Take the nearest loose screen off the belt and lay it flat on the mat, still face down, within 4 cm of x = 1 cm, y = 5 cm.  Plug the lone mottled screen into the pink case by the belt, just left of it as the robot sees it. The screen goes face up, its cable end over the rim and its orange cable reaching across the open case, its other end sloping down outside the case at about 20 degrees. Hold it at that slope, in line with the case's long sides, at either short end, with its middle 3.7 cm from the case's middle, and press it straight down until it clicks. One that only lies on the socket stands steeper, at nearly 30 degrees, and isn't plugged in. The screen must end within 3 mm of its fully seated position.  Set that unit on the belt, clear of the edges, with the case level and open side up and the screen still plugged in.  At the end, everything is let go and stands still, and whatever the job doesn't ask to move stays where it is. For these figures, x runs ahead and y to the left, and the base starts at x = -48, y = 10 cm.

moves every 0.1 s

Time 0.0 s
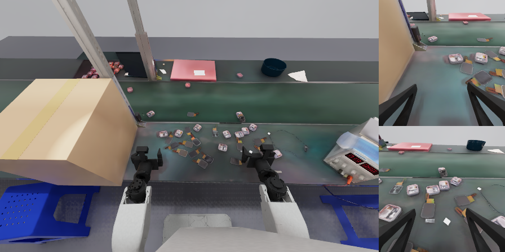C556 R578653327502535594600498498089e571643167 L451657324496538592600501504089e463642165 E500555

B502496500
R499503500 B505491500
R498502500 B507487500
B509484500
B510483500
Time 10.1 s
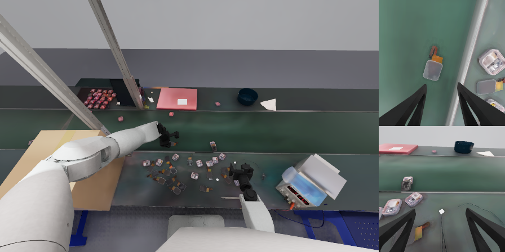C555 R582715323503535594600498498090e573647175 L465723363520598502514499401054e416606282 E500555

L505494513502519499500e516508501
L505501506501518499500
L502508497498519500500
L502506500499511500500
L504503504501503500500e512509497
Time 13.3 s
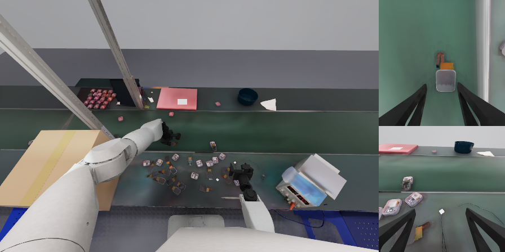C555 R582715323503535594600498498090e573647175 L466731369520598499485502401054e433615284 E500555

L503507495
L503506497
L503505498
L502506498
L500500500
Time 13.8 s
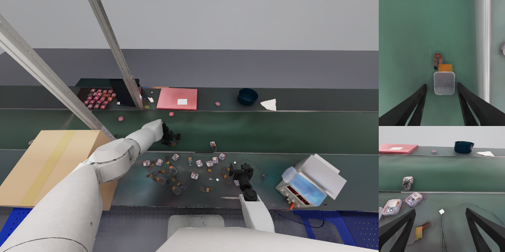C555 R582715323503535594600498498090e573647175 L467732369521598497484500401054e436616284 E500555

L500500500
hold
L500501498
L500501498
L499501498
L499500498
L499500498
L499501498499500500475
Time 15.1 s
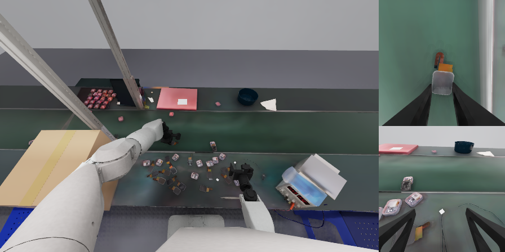C555 R582715323503535594600498498089e573647175 L467732370521598497484501401035e437616284 E500555

L500498496500500500504
L500495497
L503482493499499500500
L502479494
L501468494500498499500
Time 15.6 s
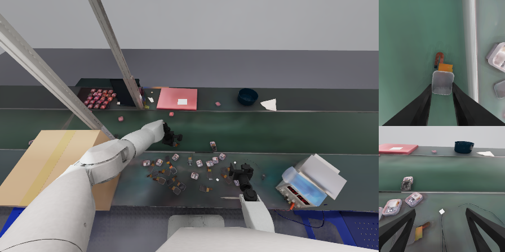C555 R582715323503535594600498498089e573647175 L470729365520598496485499401035e429615282 E500555

L502475486501492500500
L508481476501488499500
L508492476501489499500
L509500467499490500500
L510500467499488500500
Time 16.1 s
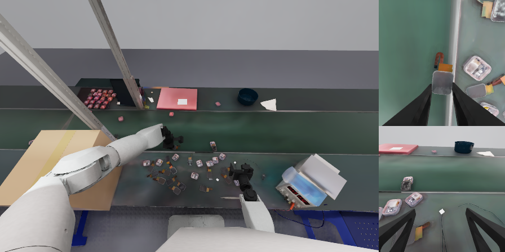C555 R582715323503535594600498498089e573647175 L473723354519598501505500400035e414614274 E500555

L515496470499490498500e484509476
L513496471500489499500e486510474
L511498468501487500500
L510500465499489500500
L511500464499490500500
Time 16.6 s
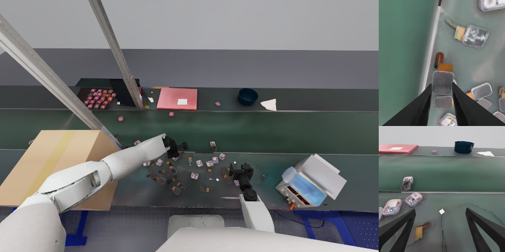C555 R582715323503535594600498498089e573647175 L480723339519598506525501403035e408619262 E500555

L513498467500488499500
L513495471500489499500
L512499467499489500500
L514499465499488499500
L515498466499489499500
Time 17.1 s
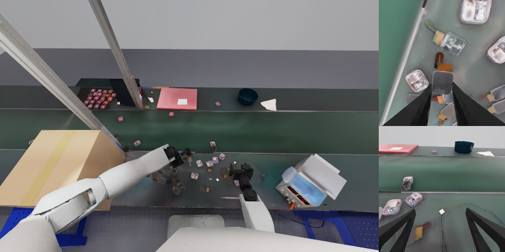C555 R582715323503535594600498498089e573647175 L486722325518598510545502411035e406626249 E500555

L514500464499489499500
L514499467500489499500
L514499470499490499500
L510496480498495499500e492490506
L502493501502495500500
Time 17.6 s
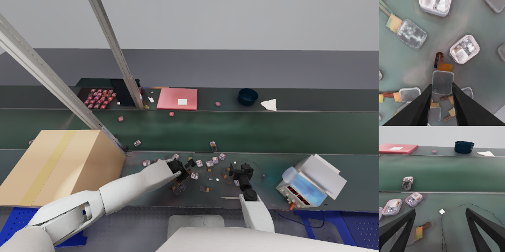C555 R582715323503535594600498498089e573647175 L493725307518598508557496418035e405628241 E500555

L499494507504494501500
L504500493501495500500
L507504485
L506503489499498499500
L504500496500497499500e498495505
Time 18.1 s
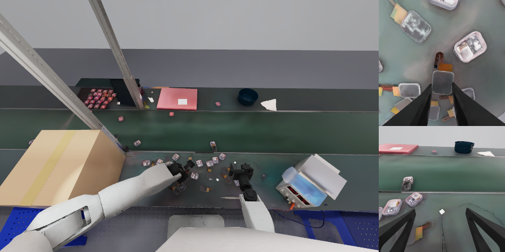C555 R582715323503535594600498498089e573647175 L492726305514598512563501423035e405629239 E500555

L505498499e497492511
L503497506
L500498512
L499499510
L500498506e498492512
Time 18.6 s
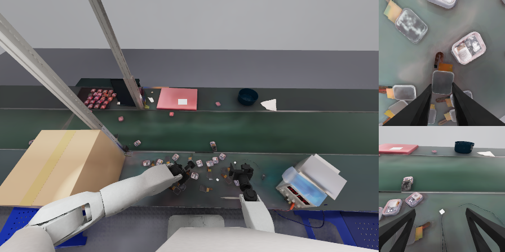C555 R582715323503535594600498498089e573647175 L493728304515598512564500423035e405628241 E500555

L502496505e498492511
L501493508
L499492513503499500500
L500495508
L500497502
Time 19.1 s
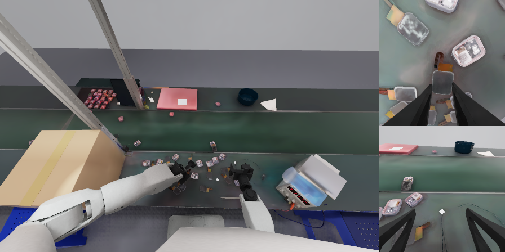C555 R582715323503535594600498498089e573647175 L494727306515598513564501423035e405627243 E500555

L501498501
L501498501
L500498501
L500498501
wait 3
L501501500
L502504501
L502504501
L501503500e499492513
L503502500e499490516
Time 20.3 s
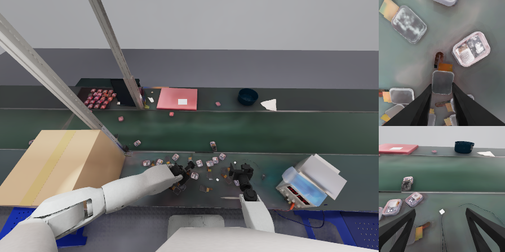C555 R582715323503535594600498498089e573647175 L494730304515598512564500423035e405626245 E500555

L501499505
L499498511
L499499504
Le499495506
Le500495506
